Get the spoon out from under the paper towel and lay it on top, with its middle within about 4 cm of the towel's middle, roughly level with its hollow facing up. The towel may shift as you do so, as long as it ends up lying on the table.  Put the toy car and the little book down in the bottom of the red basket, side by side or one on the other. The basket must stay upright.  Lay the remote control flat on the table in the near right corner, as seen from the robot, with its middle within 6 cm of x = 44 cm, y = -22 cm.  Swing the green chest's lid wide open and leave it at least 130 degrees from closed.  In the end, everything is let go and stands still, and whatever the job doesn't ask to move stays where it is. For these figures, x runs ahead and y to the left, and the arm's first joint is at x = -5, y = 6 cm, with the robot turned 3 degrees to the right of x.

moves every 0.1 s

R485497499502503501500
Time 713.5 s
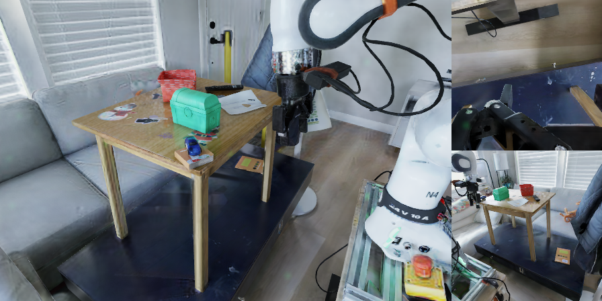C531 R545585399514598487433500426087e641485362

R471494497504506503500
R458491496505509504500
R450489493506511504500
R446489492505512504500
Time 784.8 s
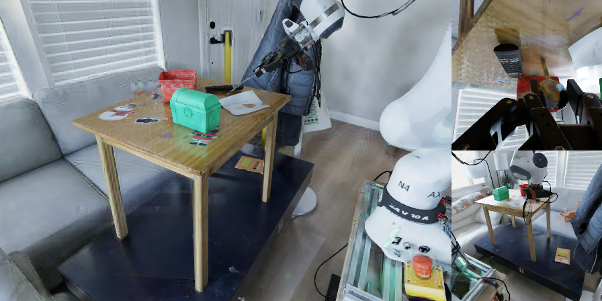C531 R529572504424565492510500400035e609483402

R507542500503498469490
R505533502504499471490
R504527504504499472490
R501518505503499480490
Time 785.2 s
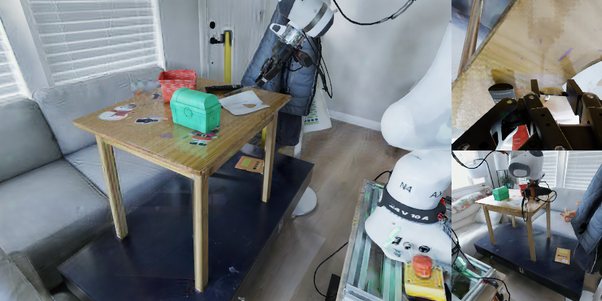C531 R531580502446584494510499401034e608483402

R498512507502498488490
R497497507501498501490
R498484507500499510490
R497482496499493514490
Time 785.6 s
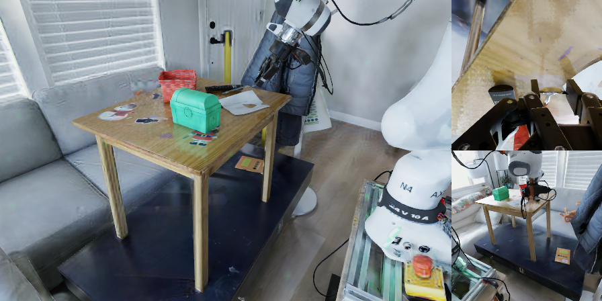C531 R530579503447584494509499400034e607483401

R498482483499486514490
R499488468499482511490
R498492458500482509490
R498496455500483507490
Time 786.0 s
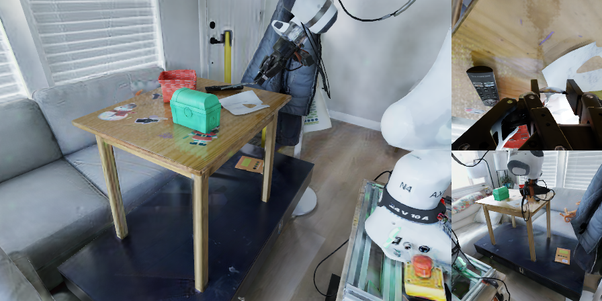C531 R530575495439578485522498402034e608482399

R499502454500482506490
R499506457501481506490
R499508465501483506490
R498513474501486506490
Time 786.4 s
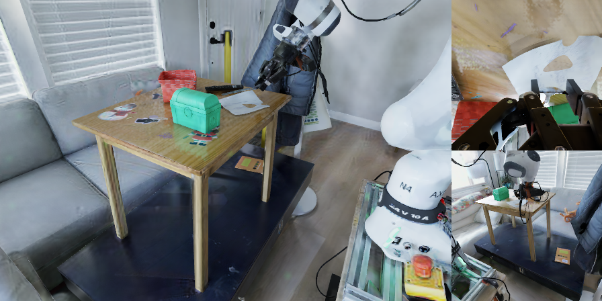C531 R530577483439575475536498407034e608481396

R498515482501489505490
R498515487501491504490
R497513491501493504490
R496511495501494503490
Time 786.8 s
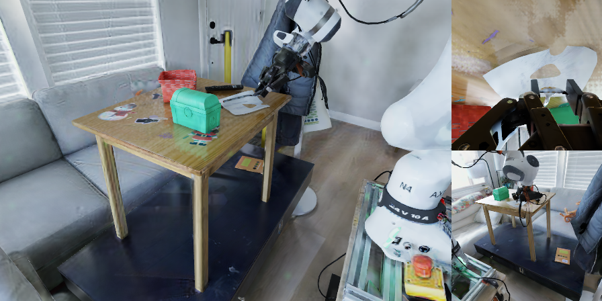C531 R530581479439574471541498409034e608481396

R495511498501495503490
R495512501501496503490
R495512502501496503490
R495513503501497503490
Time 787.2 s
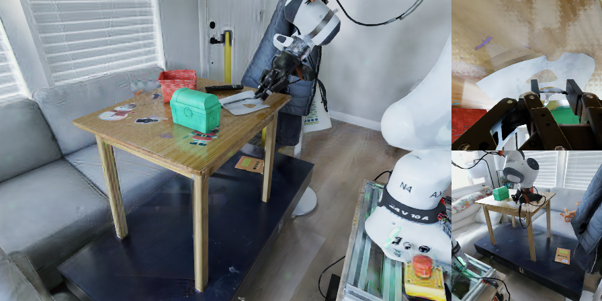C531 R530584478439573470542497409034e608482397

R495511504502497502490
R495508505502497502490
R495506505503497502490
R495505505503497502490
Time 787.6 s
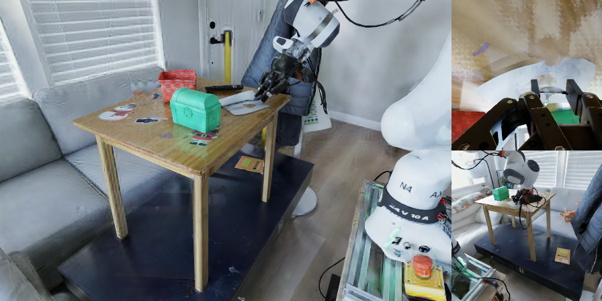C531 R530585478439573469543497410034e608482398

R495504505503498502490
R495504505503498502490
R496504504502498502490
R497503504
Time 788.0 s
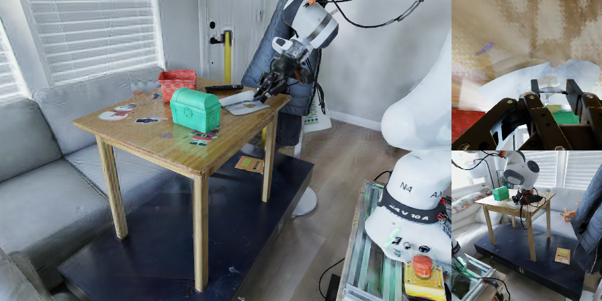C531 R529586478439573470544500410034e608482398

R498501503
R499499503
R499498502
R499498502
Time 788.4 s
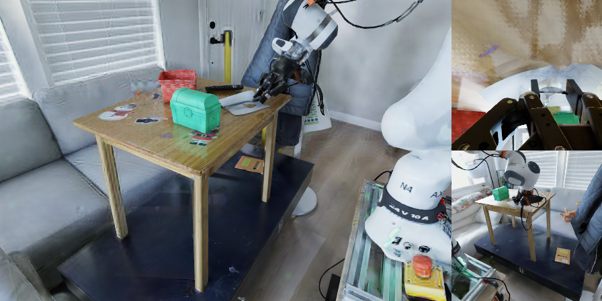C531 R529586479438573470545500410034e608482399

R499498501
hold
hold
hold
hold
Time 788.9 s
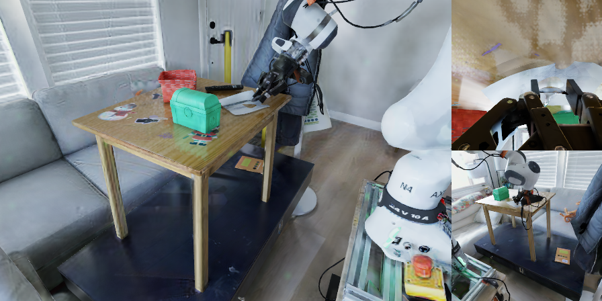C531 R529586479438573470545501411034e608482400

R500500498499500500516
R500500498499500500516
R502486502499500499522
R504472505500500499515
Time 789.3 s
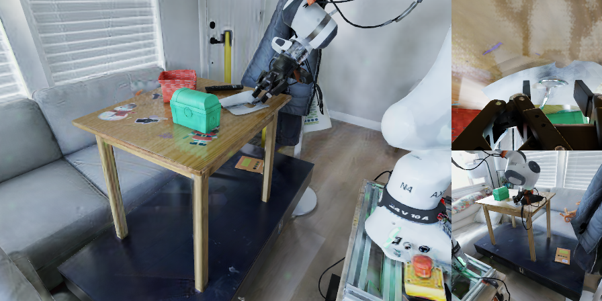C531 R529585480438572470545501411053e608482400

R496470515502503492505
R488474522504506484500
R481482524505508478500
R475489527507509476500
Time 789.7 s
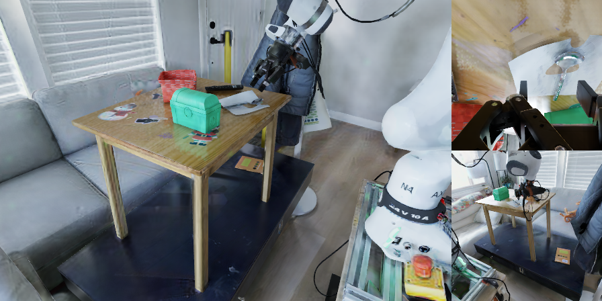C531 R526577486447581475541499409056e607483400

R471496531507510476500
R471501535507511476500
R470505540507511477500
R468506544507511477500
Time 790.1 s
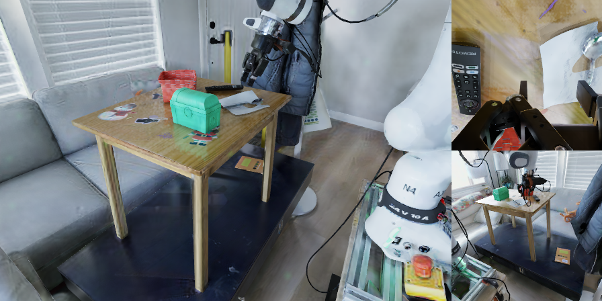C531 R518576493466593485532497405056e603485405

R474506536506509484500
R472505536505508485500
R475505535504508485500
R477503534504508485500
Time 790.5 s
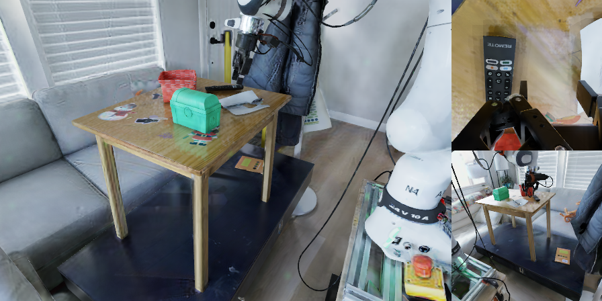C531 R510577502480598493525498403056e597490414

R483502526503506489500
R486502524502506490500
R490502522502505491500
R491501521502505491500
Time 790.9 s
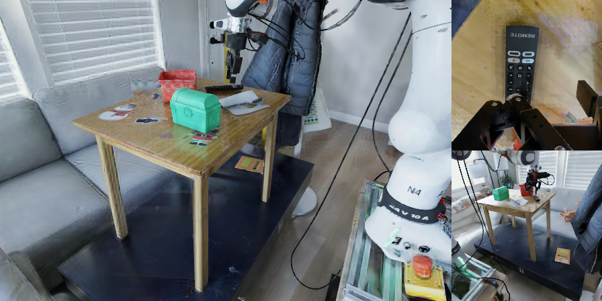C531 R505578508488599496521498402056e591496421

R491501519503504492500
R492501516502504492500
R494500514502504493500
R495500514502504494500
